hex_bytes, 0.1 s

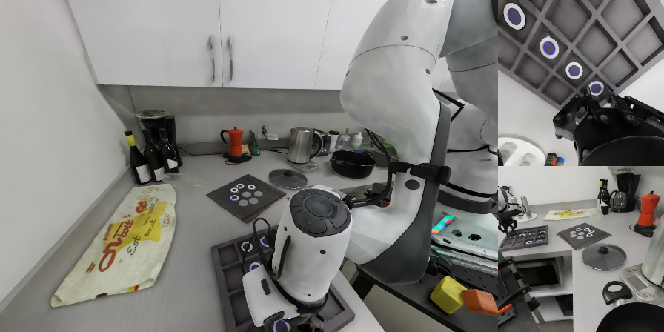R 85 468 143, -1 100 1, 90 1 -44, 37. Camera 498, 1 46 89, 100 -2 0

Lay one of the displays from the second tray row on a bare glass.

8018067FE80080080096D
